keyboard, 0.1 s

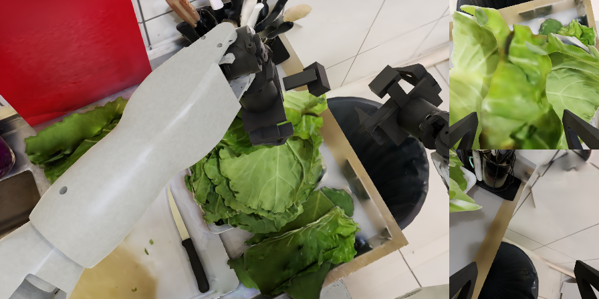R 273 774 374, -34 61 72, 67 -38 64, 89. L 82 750 311, 33 94 -5, 15 -11 -98, 79. Camera 1009, 0 95 33, 100 0 0

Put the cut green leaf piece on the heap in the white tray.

R> x1 L> x3
